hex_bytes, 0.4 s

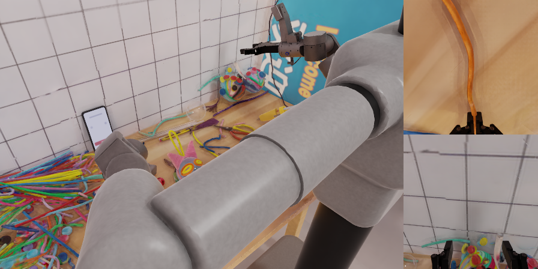R 180 391 1060, -70 28 66, 69 0 73, 70. L -158 627 378, -2 100 -9, 99 1 -12, 3. Camera 645, 0 60 80, 100 0 0

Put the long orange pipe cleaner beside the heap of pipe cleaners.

8008008008008008000008097FD8317FA8057E9C47
